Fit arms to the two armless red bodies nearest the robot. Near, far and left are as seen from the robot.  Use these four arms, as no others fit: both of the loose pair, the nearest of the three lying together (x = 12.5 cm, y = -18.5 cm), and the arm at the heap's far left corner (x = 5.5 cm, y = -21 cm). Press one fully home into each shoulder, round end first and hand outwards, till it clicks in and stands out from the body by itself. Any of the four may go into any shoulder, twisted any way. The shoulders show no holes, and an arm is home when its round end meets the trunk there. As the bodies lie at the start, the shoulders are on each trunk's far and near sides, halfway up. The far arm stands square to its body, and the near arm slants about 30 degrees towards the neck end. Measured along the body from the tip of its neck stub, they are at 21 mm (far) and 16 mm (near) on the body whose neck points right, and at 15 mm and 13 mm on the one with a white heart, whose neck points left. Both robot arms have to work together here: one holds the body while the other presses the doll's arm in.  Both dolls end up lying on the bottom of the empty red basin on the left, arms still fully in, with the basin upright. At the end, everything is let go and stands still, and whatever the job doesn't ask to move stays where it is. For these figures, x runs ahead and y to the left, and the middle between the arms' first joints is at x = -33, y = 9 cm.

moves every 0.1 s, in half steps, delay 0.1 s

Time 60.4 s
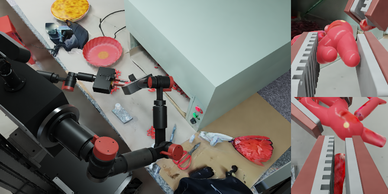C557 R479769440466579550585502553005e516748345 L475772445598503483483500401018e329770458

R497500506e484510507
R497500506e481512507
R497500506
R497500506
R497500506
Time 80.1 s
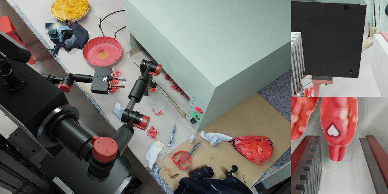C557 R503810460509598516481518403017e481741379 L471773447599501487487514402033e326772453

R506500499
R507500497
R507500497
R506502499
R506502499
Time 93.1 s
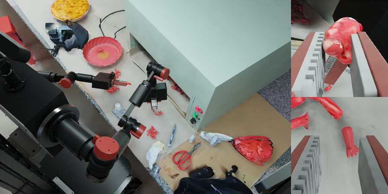C557 R511802425508598485401507491017e477746375 L474773446599502484489435425012e328771455

R498508502494486501500 L500498500406498516500
R498504500496490499500 L500500498446498509500
R500504500496492499500 L501500496450500507500
R500506502496490501500 L500500500431500510500
R498506502496490501500 L500500502439500510500
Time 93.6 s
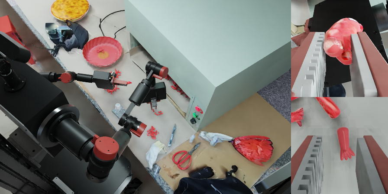C557 R511804426509598482402505481015e478745376 L474773446599502484499401485012e329772449

R498506502496492499500 L500500500444500508500
R500506500496494499500 L500500498439500510500
R500506500498494502500 L500500498437500509500e511504449
L500498500462500506500
R500504500498496500500 L500498500462500506500
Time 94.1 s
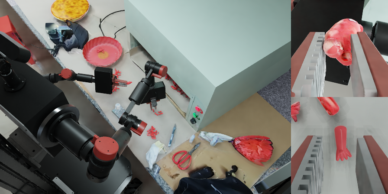C557 R510805426510597480403504475015e478744377 L474773446599501484508408538012e331773440

R498506502498494500500 L500500500446500509500
R498506500498494500500 L500500498439500510500
L500500498460500507500
R500504500 L500500500446498509500
R502506500 L500500500414498513500
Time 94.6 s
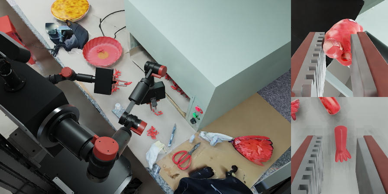C557 R510806426510597479404504472015e478744377 L474773446599501484513436576012e333773432

R500504500 L500498498446500509500
R500504500 L500498500446500509500
R500506500 L500500502416500514500
R500504500 L500500498446500509500
L502500500487500502500
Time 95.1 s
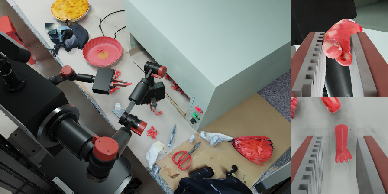C557 R510807426511597479404504471015e478744377 L474773446599501484516494598012e338772423

L500500500
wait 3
R500502498
R500504498
R500506498
R500506498
R500506498
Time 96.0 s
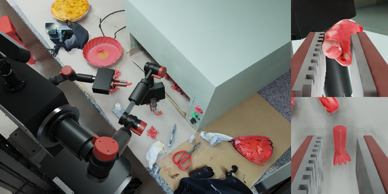C557 R510808426511597479404504471015e478744377 L474773445599501484516500599012e338772422

R500506500
R500506500
R500506500
R500506500
R500506500
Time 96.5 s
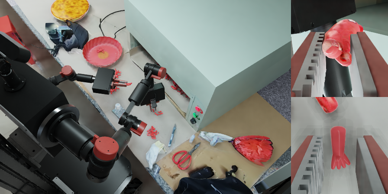C557 R510809426511597479404504471015e478744377 L474773445599501484516500599012e338772422

R500506500
R500506500
R500500500
R500500500
R500500500
R500498500
R498496498
R498498498
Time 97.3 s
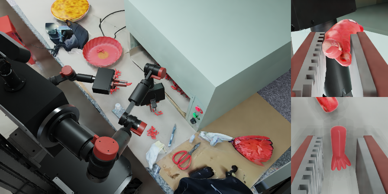C557 R510810426511597479404504471015e478744377 L474773445599501484516500599012e338772422

R500500500500500500495
R502500500500500500495
R500500500500500500494
R500500500500500500495
R500500500500500500495
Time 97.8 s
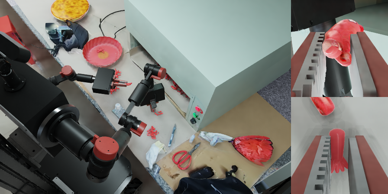C557 R510810426511597479404504471008e478745376 L474773445599501484516500599012e338772422

R500500500500500500495
R500500500500500500495
R500500500500500500495
R500500500500500500505
hold
hold
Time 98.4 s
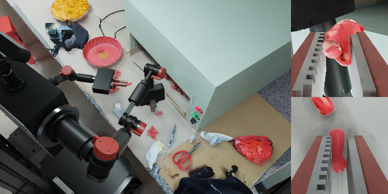C557 R510810426511597479404504471007e478745376 L474773445599501484516500599012e338772422

hold
R498480502502498502500
R493460503504494503500
R478450508513484506500
R467448513522476512500
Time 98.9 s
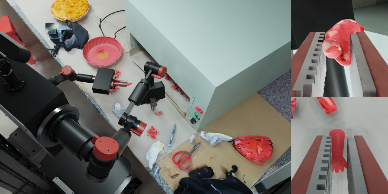C557 R510806426510597480405504470007e477745376 L474773445599501484516500599012e338772422

R461452512524476512500
R461452512524474512500
R465456512522476512500
R470460509518480511500
R483478505510442504500
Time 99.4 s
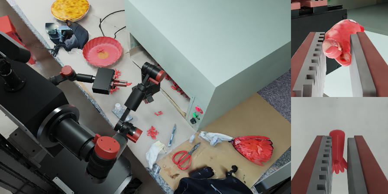C557 R500791429501600504415503447007e474751371 L474773445599501484516500599012e338772422

R496496501503404494500
R502502498501394492500
R502500498501394494500
R502500500501394494500
R502500500501396492500
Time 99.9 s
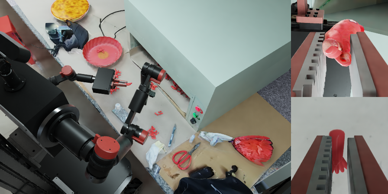C557 R498790430498600507490507401007e481752369 L474773445599501484516500599012e338772422

R502500498503396492500
R502500498501394494500
R502500498501394492500
R502500500503394492500
R502500500501394492500
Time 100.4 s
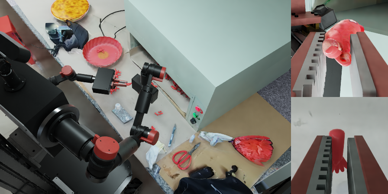C557 R497790430498600507580505441007e492751365 L474773445599501484516500599012e338772422

R502500500501396492500
R502500498501396494500
R504500499501394494500
R489486504509434497500
R474474510515474505500e491512492
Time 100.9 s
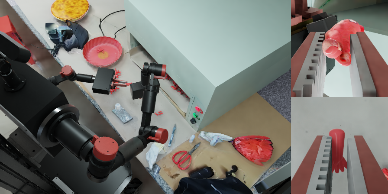C557 R497789430498600508595499532007e500748363 L474773445599501484516500599011e338772422

R461466513520478512500e485516491
R455464514522476514500
R456462519520478512500
R460460521517482509500
R469462525510490504500
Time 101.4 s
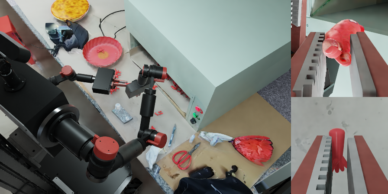C557 R487780434486596523586500552007e499750362 L474773445599501484516500599011e338772422

R475468528
R487482518
R497494506
hold
hold
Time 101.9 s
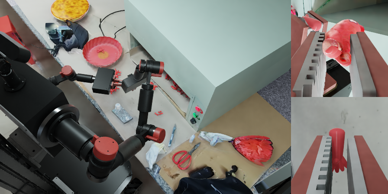C557 R482774439484595526584499555007e497748366 L474773445599501484516500599011e338772422

hold
R500502502
R499504504
R499504504
R499504504
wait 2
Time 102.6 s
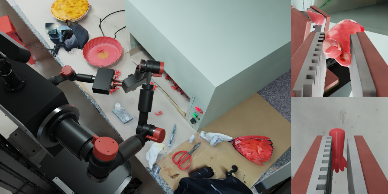C557 R483775439484595526584499554007e497748366 L474773445599501484516500599011e338772422

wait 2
R500500502
R497500504
R495500505
R497500504
R497500504
R497500506e484502507
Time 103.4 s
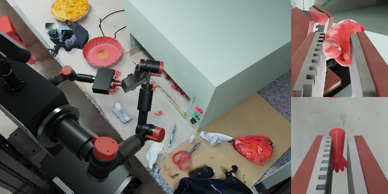C557 R482775440484595526584499555007e497748366 L474773445599501484516500599011e338772422

R495498505e482502509
R495500505
R495500505
R497500504
R497498504
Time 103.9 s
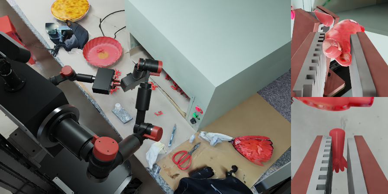C557 R481775441484595526584499554007e494748367 L474773446599501484516500599011e338772422

R497498506
R495500505
R495500505e484500507
R497498506e482500509
R497498506
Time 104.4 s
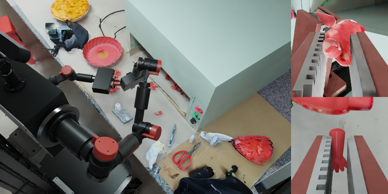C557 R481775442485595526584499554007e493748368 L474773446599501484516499599011e338772422

R495500505
R495500505
R495498505
R497498506
R495498505
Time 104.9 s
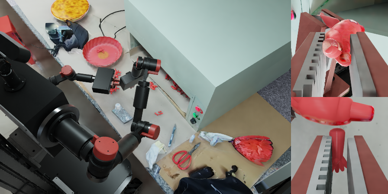C557 R480775443485595526584499554007e491747369 L474773446599501485516499599011e338772422

R495500505
R497500504e487500506
Re487502504
hold
hold
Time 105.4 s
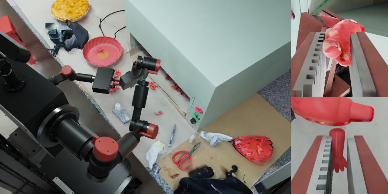C557 R480775444485596525584499554007e490747370 L473773447599502485515499599011e338772422

hold
R500498500
R503500496
R500500498500500502514
R500500500500500500508
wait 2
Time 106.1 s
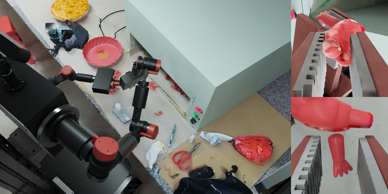C557 R480775443484595525584499555016e490748370 L474773446599501484516499599011e338772422

hold
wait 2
R503486496
R506474491
R507466483501500504512
R508464479501498508512
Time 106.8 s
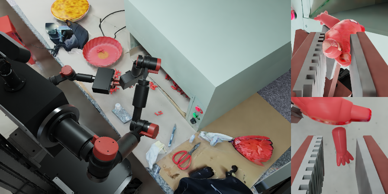C557 R480772442484595526584500555018e491747370 L474773446599501484516499599011e338772422

R507468473504496513505
R506474467505496519500e502510486
R504488478502498513500e497508491
R501498496
hold
